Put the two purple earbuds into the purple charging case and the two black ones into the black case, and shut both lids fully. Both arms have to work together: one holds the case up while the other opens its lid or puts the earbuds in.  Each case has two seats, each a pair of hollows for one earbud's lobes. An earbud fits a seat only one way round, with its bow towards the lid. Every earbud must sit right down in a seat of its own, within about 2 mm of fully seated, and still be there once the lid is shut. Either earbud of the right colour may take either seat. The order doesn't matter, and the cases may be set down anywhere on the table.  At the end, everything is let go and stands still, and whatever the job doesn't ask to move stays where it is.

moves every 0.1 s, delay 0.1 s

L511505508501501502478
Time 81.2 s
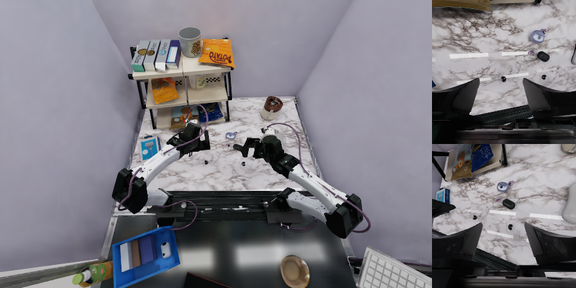C561 R547702358467555577593530519104 L477709365519577561597478498104

L522509516502502503477
L532513525503503504483
L540507532506504504500
L542496539510503502500
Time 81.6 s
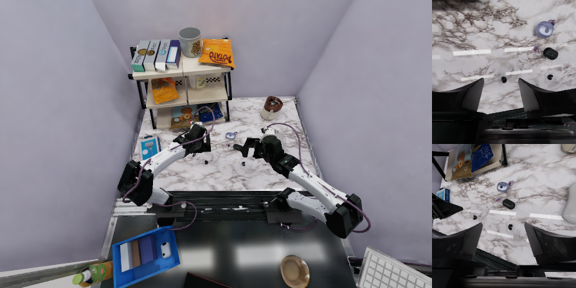C561 R547702358467555577593530519104 L483718366515582555599485495082

L543492542512503501500
L543494542512503502500
L543497541511503503500
L533495533510503502500
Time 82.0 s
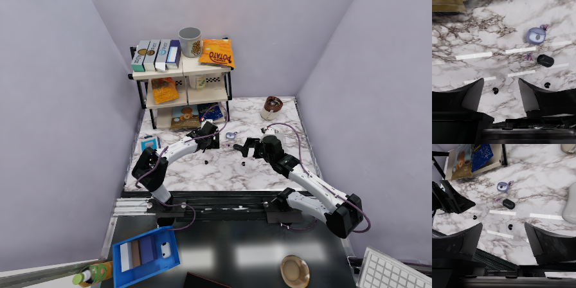C561 R547702358467555577593530519104 L494722375515580558599488491082

L532495532510503502500
L533495533510503502500
L540497538511504503500
L535496531509503502500
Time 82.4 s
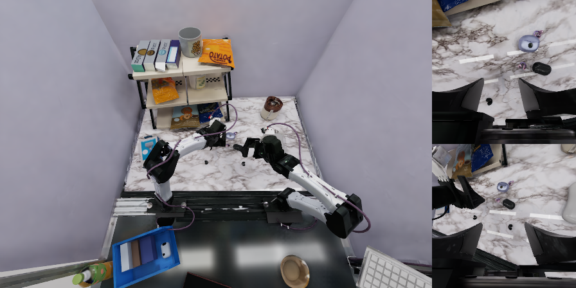C561 R547702358467555577593530519104 L503725382514578560599492487082

L533497529509503503500
L531495528509503503500
L532494530509503503500
L529497526508503503500
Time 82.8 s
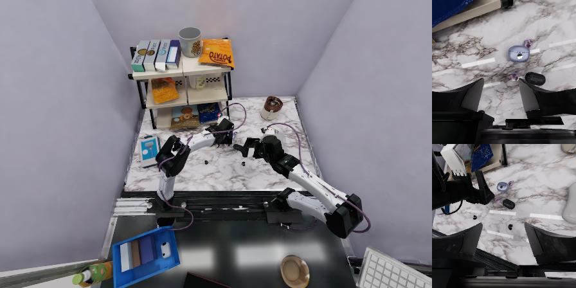C561 R547702358467555577593530519104 L512728389514577563598496483082

L520496519506502502500
L517494517506501502500
L515492516506501501500
L516492516506501502500
